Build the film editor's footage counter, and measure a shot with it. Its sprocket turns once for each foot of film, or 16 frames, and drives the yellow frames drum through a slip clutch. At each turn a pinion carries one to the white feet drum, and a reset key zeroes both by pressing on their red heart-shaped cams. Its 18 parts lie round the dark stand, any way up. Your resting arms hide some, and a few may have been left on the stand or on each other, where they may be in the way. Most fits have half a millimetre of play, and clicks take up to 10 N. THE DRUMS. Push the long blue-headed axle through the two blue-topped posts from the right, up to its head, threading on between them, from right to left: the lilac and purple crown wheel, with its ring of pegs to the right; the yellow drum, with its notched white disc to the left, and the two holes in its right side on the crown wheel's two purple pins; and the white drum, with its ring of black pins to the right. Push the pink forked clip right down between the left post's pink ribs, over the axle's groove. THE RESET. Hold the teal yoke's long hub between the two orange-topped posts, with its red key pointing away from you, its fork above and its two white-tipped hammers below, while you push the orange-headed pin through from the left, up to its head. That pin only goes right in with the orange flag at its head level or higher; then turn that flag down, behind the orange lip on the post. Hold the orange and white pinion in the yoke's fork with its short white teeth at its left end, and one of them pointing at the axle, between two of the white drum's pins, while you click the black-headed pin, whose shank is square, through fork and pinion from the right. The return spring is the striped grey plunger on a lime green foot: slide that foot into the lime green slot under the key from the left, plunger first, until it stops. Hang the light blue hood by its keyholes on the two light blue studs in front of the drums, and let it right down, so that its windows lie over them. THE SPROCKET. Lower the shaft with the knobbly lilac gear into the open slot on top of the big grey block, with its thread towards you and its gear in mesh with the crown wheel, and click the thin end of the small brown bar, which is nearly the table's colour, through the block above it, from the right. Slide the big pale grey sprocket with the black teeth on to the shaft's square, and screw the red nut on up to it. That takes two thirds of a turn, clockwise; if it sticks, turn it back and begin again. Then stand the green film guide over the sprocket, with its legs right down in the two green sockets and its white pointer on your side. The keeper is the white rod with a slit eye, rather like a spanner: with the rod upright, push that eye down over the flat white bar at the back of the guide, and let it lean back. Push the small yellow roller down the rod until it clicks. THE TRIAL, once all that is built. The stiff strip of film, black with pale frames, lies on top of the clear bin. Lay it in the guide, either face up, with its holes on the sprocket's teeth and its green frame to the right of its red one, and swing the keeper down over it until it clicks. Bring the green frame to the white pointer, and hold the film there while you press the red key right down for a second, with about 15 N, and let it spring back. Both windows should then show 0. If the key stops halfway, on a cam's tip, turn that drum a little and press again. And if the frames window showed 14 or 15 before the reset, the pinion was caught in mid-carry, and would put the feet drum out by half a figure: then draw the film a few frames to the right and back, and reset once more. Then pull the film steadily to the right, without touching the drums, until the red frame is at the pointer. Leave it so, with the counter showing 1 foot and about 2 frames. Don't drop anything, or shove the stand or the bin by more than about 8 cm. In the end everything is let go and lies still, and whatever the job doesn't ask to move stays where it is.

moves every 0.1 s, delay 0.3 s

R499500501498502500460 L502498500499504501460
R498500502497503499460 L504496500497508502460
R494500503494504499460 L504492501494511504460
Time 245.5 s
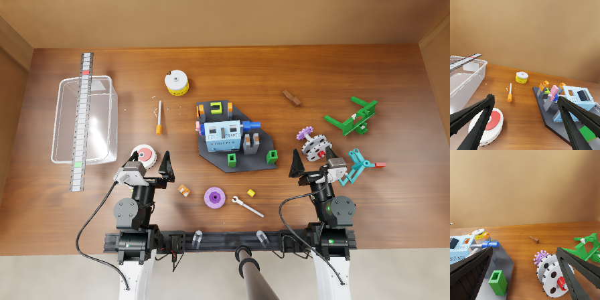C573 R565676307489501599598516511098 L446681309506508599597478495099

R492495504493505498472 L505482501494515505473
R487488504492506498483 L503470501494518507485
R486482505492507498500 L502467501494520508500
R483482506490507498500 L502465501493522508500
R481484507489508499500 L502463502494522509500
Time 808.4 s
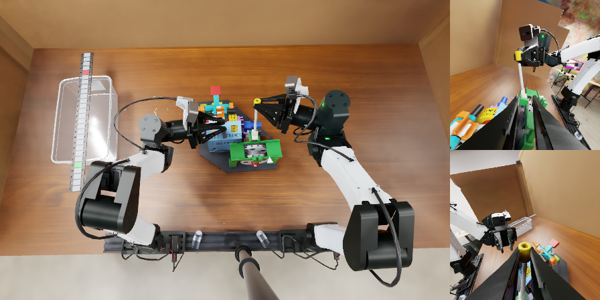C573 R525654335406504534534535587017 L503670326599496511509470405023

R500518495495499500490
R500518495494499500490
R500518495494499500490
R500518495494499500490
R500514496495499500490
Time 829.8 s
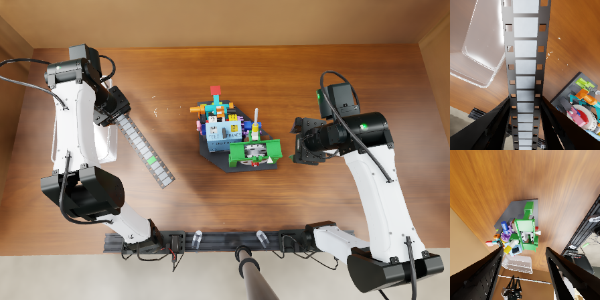C573 R549664307471594518490515402065 L424678331498600508577497564044

L536493484503477499500
L536495485504477499500
L535497484504476499500
L535499485504476499500
L535500487504477499500
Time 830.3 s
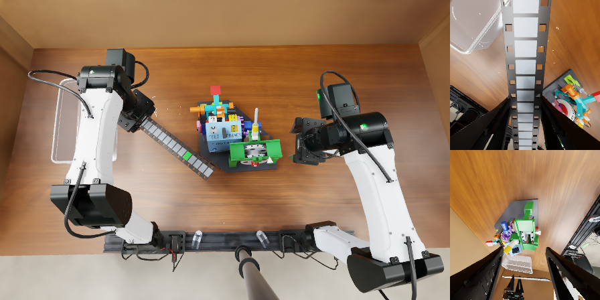C573 R549664307471594518490515402065 L442677326497600507560496580044

L534502487504477499500
L534503487504477499500
L534504487504477498500
L532504488504478498500
L526504489504481499500
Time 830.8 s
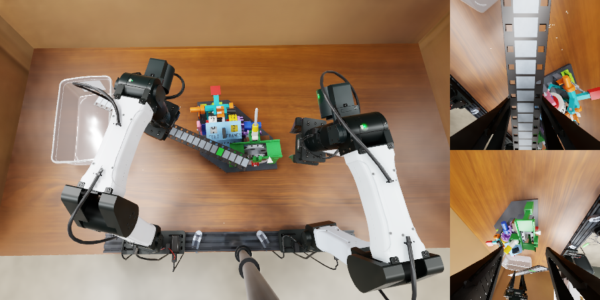C573 R549664307471594518490515402065 L461680321497600506540496591044

L521503490503483499500
L517503491503486499500
L514504493502488499500
L511505494502490500500
L508504495501492500500
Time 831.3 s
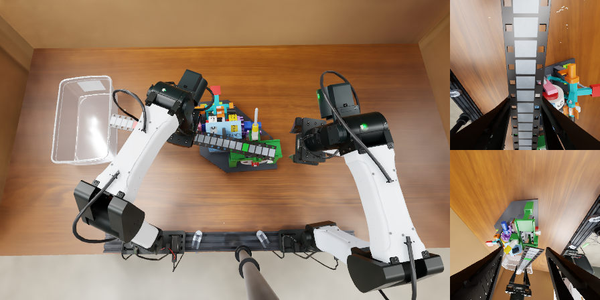C573 R549664307471594518490515402065 L476683317497600507520494598044

L506505495501494501500
L505505496500495501500
L504506496500496501500
L504507497500497501500
L505507496
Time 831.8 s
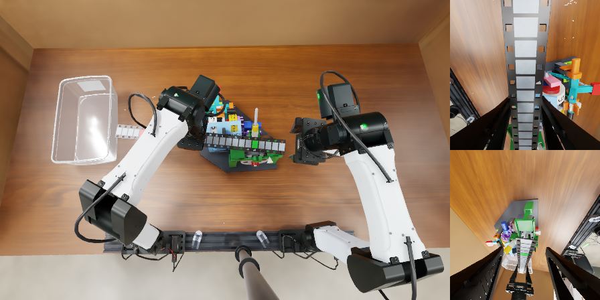C573 R549664307471594518490515402065 L481683315498600508512493599044

L502506497
L500506498
L497505499
L497505499
L497504499
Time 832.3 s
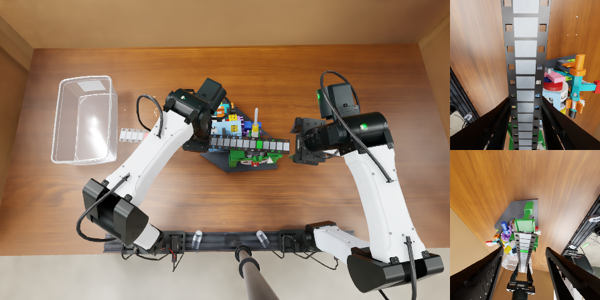C573 R549664307471594518490515402065 L484684314498600508510493599044

L497504499
L498503499
L498501499
hold
hold
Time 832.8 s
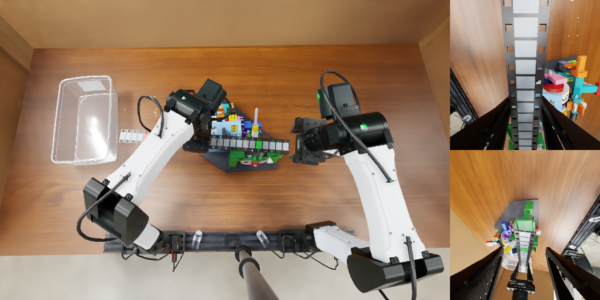C573 R549664307471594518490515402065 L484685314497600507509493599044

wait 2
R499506501498502496500
R498512502496504492500
R496519504493505488500
R493525505490505485500
R495520505492505489500
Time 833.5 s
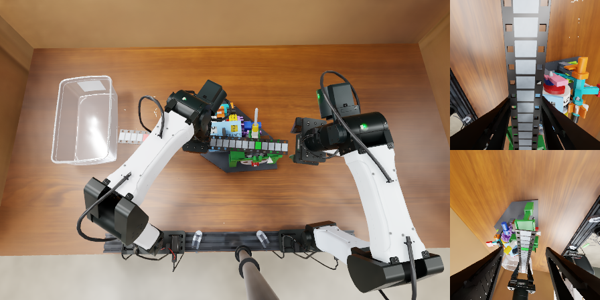C573 R550664307473595518490516402065 L483686314496600507509493599044

R496516505494505490500
R495513505495504492500
R495511505496503493500
R496512504497502496500
R496511503499501498500
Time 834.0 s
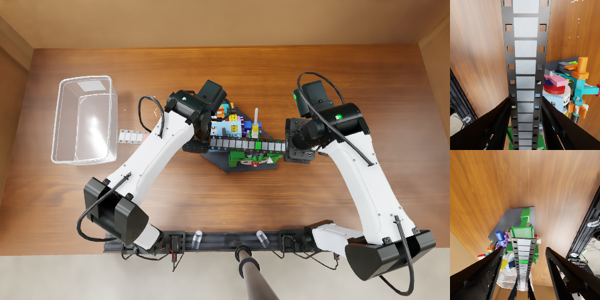C573 R547671309487599510489508401065 L483686314496600507509493599044

R495513503
R495516501
R497519498496501498500
R498520496495501497500
R498519497496501498500
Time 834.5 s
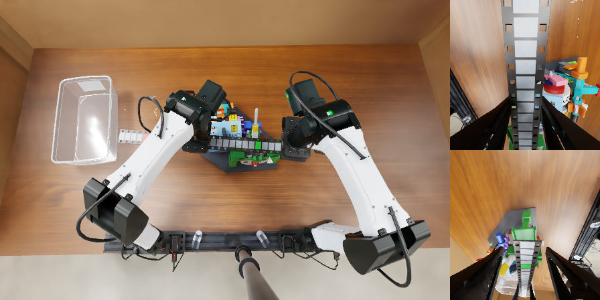C573 R546673310489599510488509401065 L483686314496600508509493599044

R497517497496500498500
R497514497496500498500
R497512497497500498500
R497512497497500498500
R498512497497500498500
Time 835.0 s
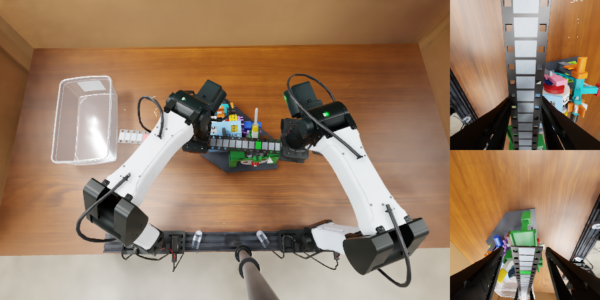C573 R546675310489599509488507401065 L483686314496600508509493599044

R498512498497501498500
R499510498497501498500
R499507499
R500504500
hold
hold
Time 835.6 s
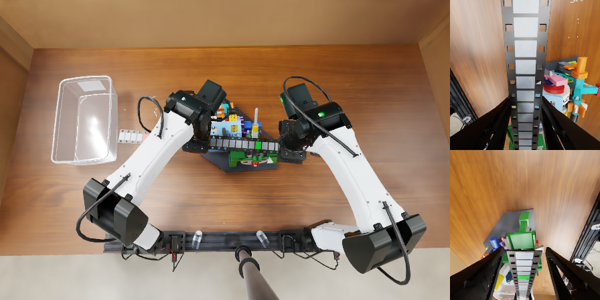C573 R545678309491599506488505401065 L483686314496600508509493599044

hold
hold
R500500500500500500460
R500500500500500500460
R500500500500500500460
R500500499500500500460
